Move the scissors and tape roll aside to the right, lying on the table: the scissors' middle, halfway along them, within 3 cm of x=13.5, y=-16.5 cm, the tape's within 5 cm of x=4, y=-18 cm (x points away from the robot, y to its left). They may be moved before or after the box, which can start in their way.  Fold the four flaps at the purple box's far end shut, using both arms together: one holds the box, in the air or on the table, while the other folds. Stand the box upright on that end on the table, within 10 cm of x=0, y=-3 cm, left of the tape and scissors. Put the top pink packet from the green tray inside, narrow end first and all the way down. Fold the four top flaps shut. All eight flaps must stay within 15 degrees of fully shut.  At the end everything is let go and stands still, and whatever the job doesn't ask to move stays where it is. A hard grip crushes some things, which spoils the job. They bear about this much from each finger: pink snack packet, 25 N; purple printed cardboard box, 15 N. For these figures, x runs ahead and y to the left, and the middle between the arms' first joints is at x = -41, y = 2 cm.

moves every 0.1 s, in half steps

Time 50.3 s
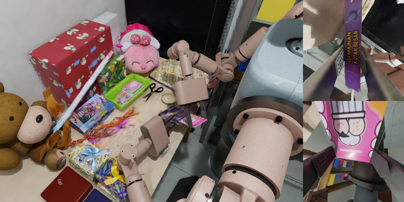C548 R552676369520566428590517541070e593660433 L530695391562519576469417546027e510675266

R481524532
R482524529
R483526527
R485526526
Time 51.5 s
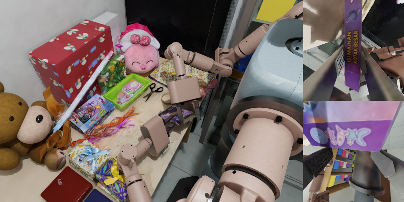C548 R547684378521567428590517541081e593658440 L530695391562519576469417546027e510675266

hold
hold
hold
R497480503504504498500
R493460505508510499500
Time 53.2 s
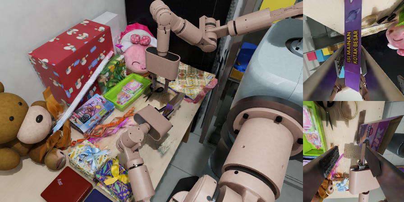C548 R512667413499600497583499444054e565623441 L525689402556532576427475564027e509674276

R481510517510512498493 L479504522474486470500
R495500504503504501493 L479508518480490474500
R500500500500500500493e500490515 L487512510489494485500
R500500500500500500493e499486518 L493510505496498495500
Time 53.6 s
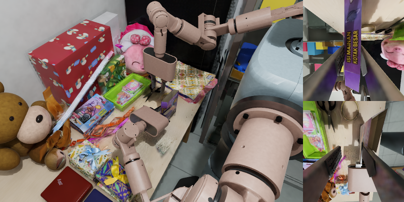C548 R510668414499600500580501440042e564620440 L521691405556533575420500560027e507673281

R500498504500500500493 L499508503e489498496
R501500502500500500493 Le491498493
R501502497500500500493
R500500500500500500493
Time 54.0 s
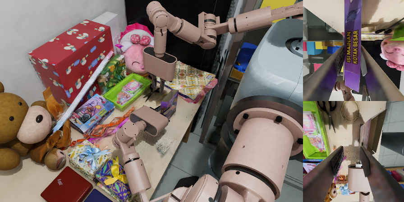C548 R510668414499600501580501440032e564620441 L521692406556533576420500560027e506672281

R500498500500500500493
R500500500500500500493
R500500500500500500493
R500500500500500500493
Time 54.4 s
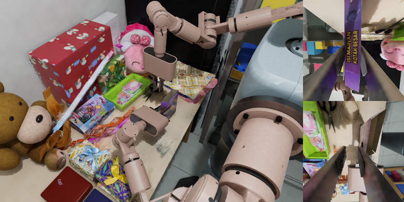C548 R510668414499600501580501440022e564619441 L521692406556533576420500560027e506672281

R500500500500500500493
R500500500500500500493
R500500500500500500493
R500500500500500500493
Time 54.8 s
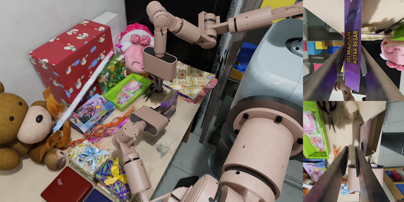C548 R510668414499600501580501440011e564619441 L521692406556533576420500560027e506672281

R500500500500500500495
R500500500500500500495
R500500500500500500495
hold
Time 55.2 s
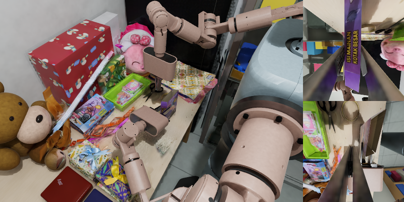C548 R510668414499600501580501440000e564619442 L521692406556533576420500560027e506672281

hold
hold
R512502508
R523504514
R545508528
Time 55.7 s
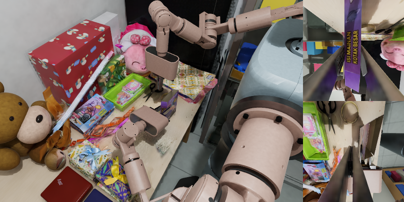C548 R512668416499600501580501440000e565621443 L521692406556533576420500560027e506672281

R562510537
R568512542499502498500
R567512543
R551510532
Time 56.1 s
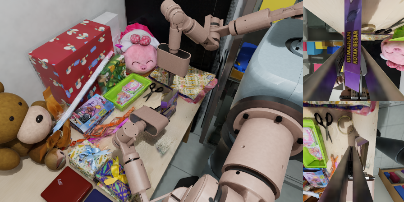C548 R526670424500600500580500440000e573629452 L521692406556533576420500560027e506672281

R536508524
R518504512
R506502504
hold
